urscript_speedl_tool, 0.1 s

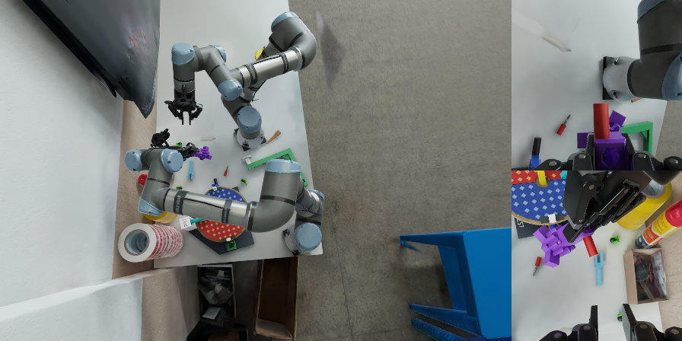R -292 1058 503, -16 90 -40, -98 -18 -3, 26. L -265 1127 391, 47 80 38, 71 -60 37, 27. Camera 1429, 0 96 26, 100 0 0

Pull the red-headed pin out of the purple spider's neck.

speedl(in_tool([0.051, -0.001, 0.033, 0.05, 0.15, -0.32]), a=5) # right
rq_move(179) # right
speedl(in_tool([-0.035, -0.018, -0.026, -0.09, 0.06, -0.30]), a=5) # left
rq_move(255) # left
